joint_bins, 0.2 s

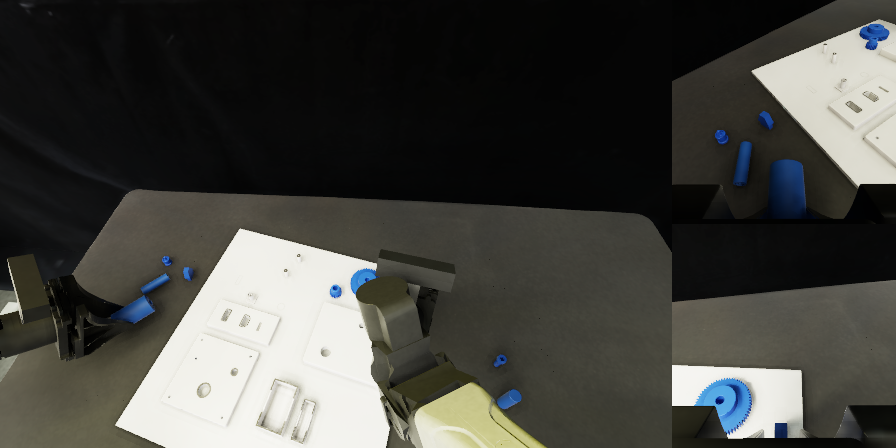R joints 29 110 59 15 33 21, 451 -93 45, 86 -15 -49, -17 -99 0, 31. L joints 35 113 67 -25 59 71, 390 374 34, 64 -60 -48, -71 -71 -6, 29. Camera 198 -25 569, 62 9 -78, 10 -99 -3

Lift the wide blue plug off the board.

128 128 128 128 128 128 107 128 128 128 128 128 128 0
